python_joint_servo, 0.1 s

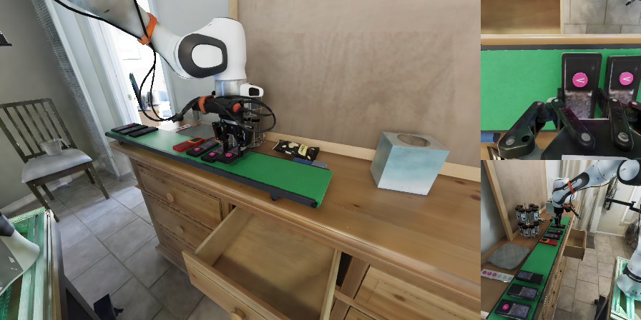R joints -18 21 1 -106 -3 126 -28, 598 -190 73, -3 -2 -100, -23 97 -1, 53. Camera 250 -611 335, 59 66 -47, 73 -68 -4
arm.servo_j([-0.318, 0.359, 0.020, -1.850, -0.051, 2.191, -0.484])
arm.gripper.move(0.053)

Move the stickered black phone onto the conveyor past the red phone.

arm.servo_j([-0.333, 0.371, 0.028, -1.848, -0.022, 2.224, -0.526])
arm.gripper.move(0.013)
